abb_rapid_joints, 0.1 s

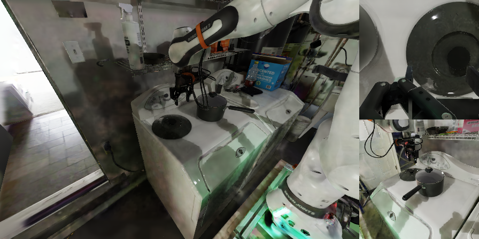R joints 16 12 -10 -108 1 118 8, 597 74 144, -2 0 -100, 1 100 0, 75. Camera 78 476 493, 65 -49 -58, -59 -81 1
MoveAbsJ [16.4,11.9,-10.0,-107.8,1.0,117.9,8.1], vmax, fine, tool0;
g_MoveTo 75.0;

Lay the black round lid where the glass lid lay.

MoveAbsJ [17.9,15.8,-8.6,-106.7,1.0,121.8,10.0], vmax, fine, tool0;
g_MoveTo 75.7;
